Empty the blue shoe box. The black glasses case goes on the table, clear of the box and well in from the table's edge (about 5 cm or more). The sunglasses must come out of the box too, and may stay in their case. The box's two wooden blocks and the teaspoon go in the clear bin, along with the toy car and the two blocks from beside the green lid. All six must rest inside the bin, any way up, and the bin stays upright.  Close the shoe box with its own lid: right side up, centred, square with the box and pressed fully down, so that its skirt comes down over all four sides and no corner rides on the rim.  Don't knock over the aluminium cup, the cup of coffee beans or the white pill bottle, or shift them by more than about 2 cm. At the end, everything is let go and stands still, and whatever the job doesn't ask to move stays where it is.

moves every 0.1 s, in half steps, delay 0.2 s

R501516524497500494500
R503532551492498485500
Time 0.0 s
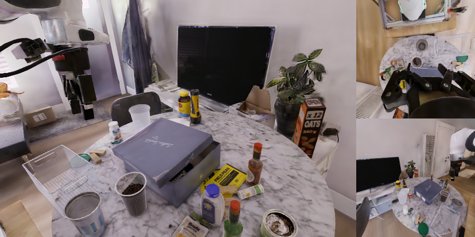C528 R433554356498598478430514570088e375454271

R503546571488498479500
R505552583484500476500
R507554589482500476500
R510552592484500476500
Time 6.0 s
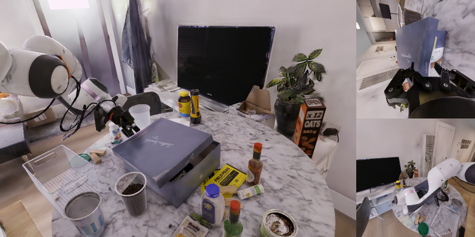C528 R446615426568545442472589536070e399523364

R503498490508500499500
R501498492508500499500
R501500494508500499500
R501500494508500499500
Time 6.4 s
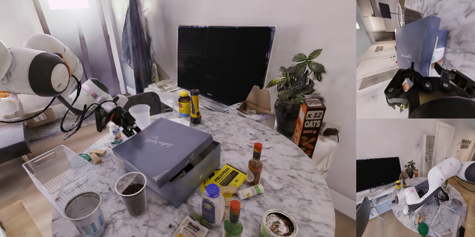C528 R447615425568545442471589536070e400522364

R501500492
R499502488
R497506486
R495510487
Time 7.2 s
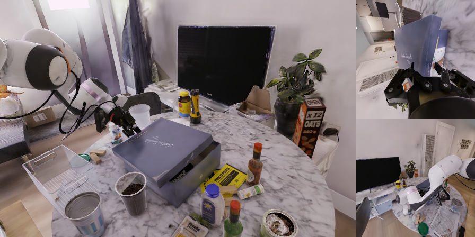C528 R448615424568547444472588539070e401518363

R498500504
R498500504
R498500504
hold
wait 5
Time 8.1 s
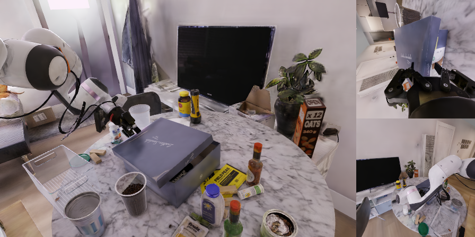C528 R447615425568547444472587540070e401518363

hold
R500504498498500502460
R500504498498500502460
R500504498498500502460
R500504498498500502460
R500502498498500502460
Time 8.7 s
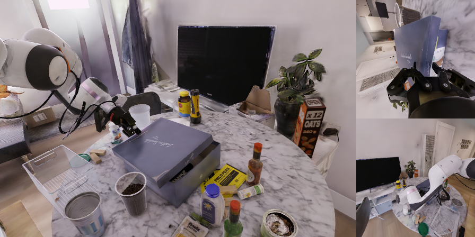C528 R447615425568547444472587540047e401518363

R500502498498500502460
R500502498498500502460
R500502498498500502460
hold
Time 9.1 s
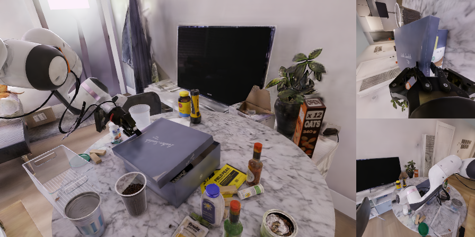C528 R447615425568547444472588539044e401518363

hold
hold
hold
R498470502500500498490
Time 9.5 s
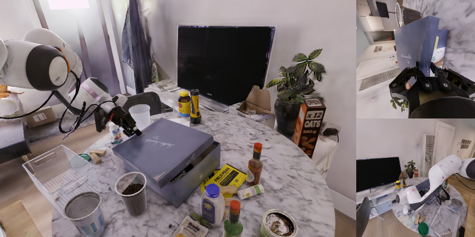C528 R447615425568547444471588539043e401518363

R498434504
R498402502498502496490
R498374500
R499360494499500494460
R501356488497500494461
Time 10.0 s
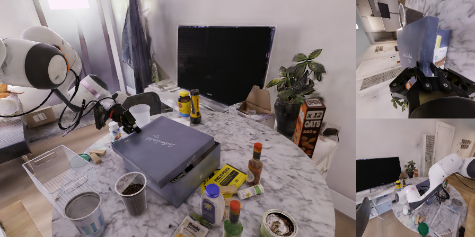C528 R448609425568546443472588538040e401516363

R505352488497498492463
R511348489495498491465
R525362491495488491467
R537378490493480491468
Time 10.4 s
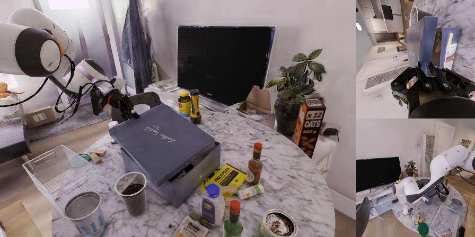C528 R449592426567545441473589537033e400508361

R547414491493464489468
R557442492493452489490
R561466490493444491490
R562474482493440491490
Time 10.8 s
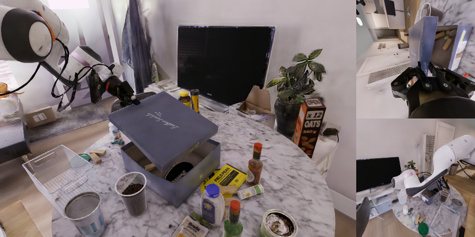C528 R452578427572544446470590533032e401499357

R563474476493440493490
R561474472495438493490
R557474470494438495490
R553474469494438497490
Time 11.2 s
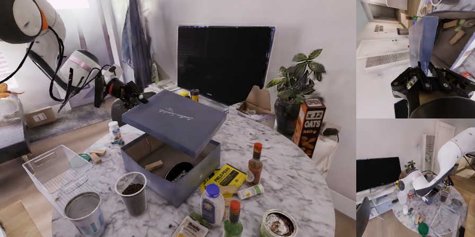C528 R460579429584541464464591522032e403489351

R550476469492438497490
R546478469492438497490
R544480468494440497490
R540482468494440499490
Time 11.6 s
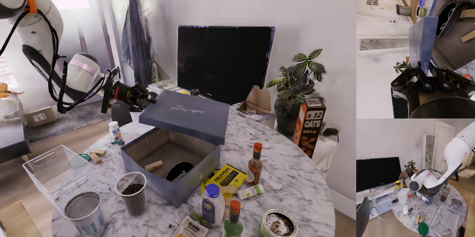C528 R469580429591540487461592508032e406479343

R535486470494440501490
R533488469494442501490
R529492469494442501490
R525496470496444502490
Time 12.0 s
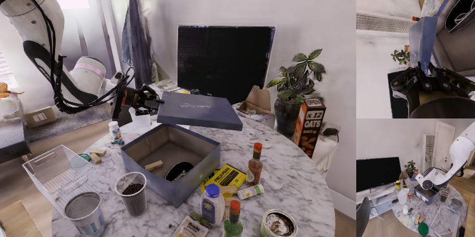C528 R477581429591540512461592493032e408472335

R523504470498444504490
R521510470498446504490
R529524469497454506490
R533534469499464506490
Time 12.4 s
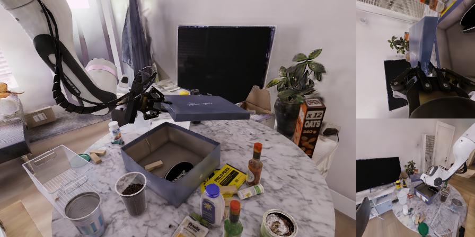C528 R484582428585540535466591478032e412469329

R533540473499474506490
R516534480501482506490
R509536489501486508490
R504534496501486508490
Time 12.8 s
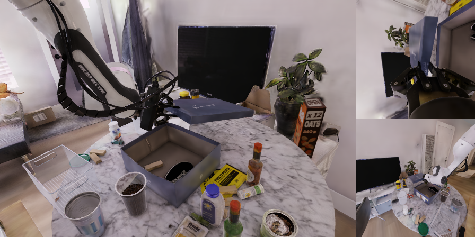C528 R493588424577541548471591470032e417470328

R506532497503486508490
R509530495503488506490
R507526493501490508490
R505522492501492508490
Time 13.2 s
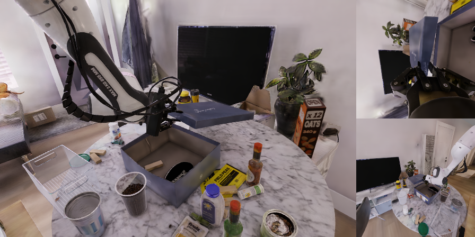C528 R494592424575541552472591468032e420472329

R503518494501492508490
R501518494501492506490
R501518492501492508490
R499516492501492508490
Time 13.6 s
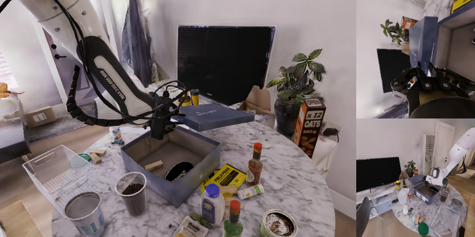C528 R496595424573542554473590467032e422474330

R497510492501494508490
R495504491501496508490
R491502493503496508490
R491500493503496506490
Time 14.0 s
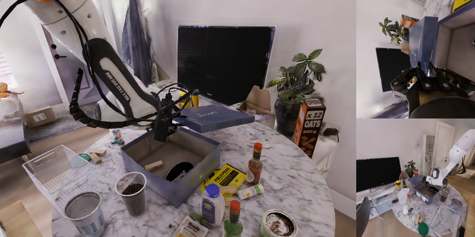C528 R498597424572542555473590466032e423475331

R491502491501496506490
R493500489501498506490
R495498489
R495494493
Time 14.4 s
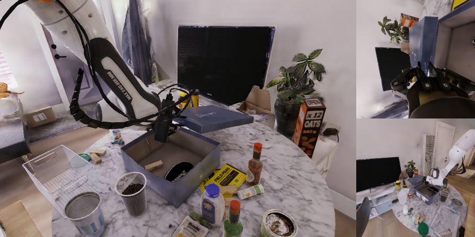C528 R497598424571543556472590466031e423475331

R494492497
R494490497
R494490497
R494492497
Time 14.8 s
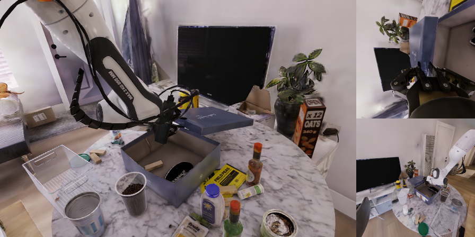C528 R497598424570544556470590467031e423475330

R494496497
R496498498
hold
hold
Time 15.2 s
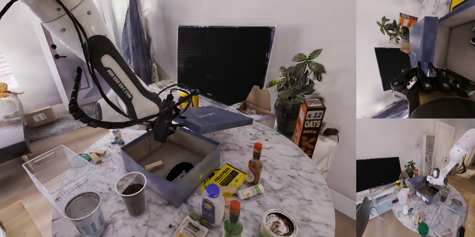C528 R496597424570544556471590467031e423474330

hold
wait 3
R502510500493502509490
R502520498486504521490
R504518498486504521490
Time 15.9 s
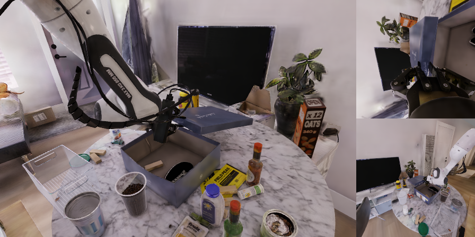C528 R496597423570544556470589466031e423474330

R510516503484504518490
R510518505484504516490
R509524507484502516490
R509528509487500511490
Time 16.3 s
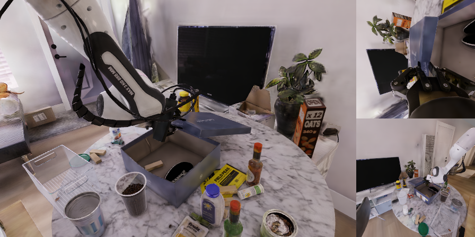C528 R496599422566554553461584463031e423474329

R509534511491500507490
R511538511494500503490
R509536509494500503490
R509530511494500501490
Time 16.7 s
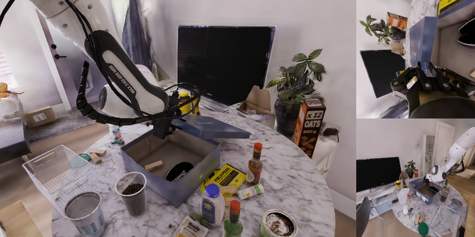C528 R496600421564559550457581460031e423474330

R511522511
R511518511
R511516511
R511516511
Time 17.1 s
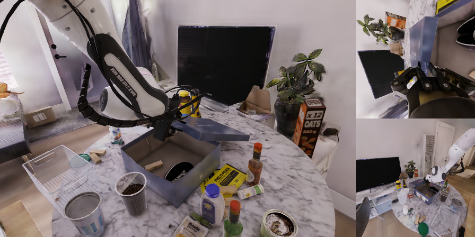C528 R495602421563559550456580460031e424475330

R509516509
R505514507
R504510504
R502504502
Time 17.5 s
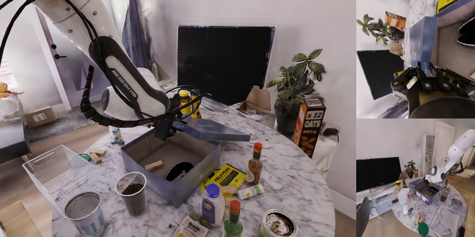C528 R496603422564560549456580459031e425476331

hold
R496496500
R496498498
R496498498
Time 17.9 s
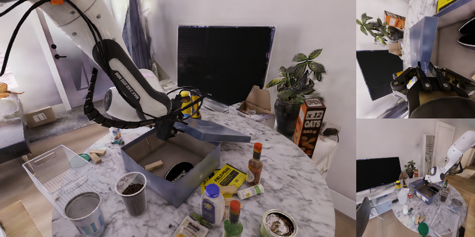C528 R497604423563560548456579458031e426478332

R496498498
R496498498
R496498498
R496498498
R496498498
R498498496
R498498496
R498498496
R498498496500500500523
R498498496500500500523
R498498496500500500523
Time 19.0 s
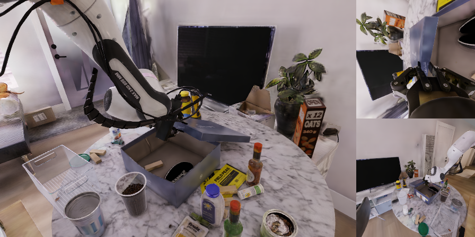C528 R497604423563561548456579458031e426478332

R498496496500500500515
R500496498500500500506
R502496500
R502498500
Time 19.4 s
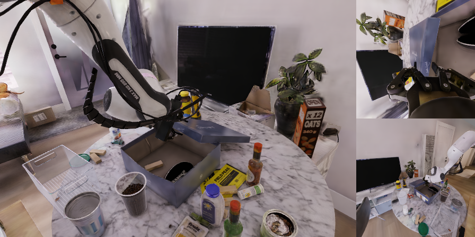C528 R497604423563561548456579458054e426478332

hold
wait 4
R474476479
R448452456500502502500
R441448452499518508500
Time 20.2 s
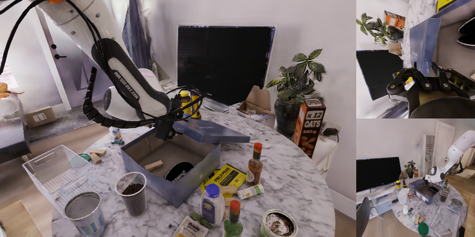C528 R497604423563561548456579458054e425476331

R442448456497530514500
R450456463496540518500
R457468467494542519500
R463476466494544521505
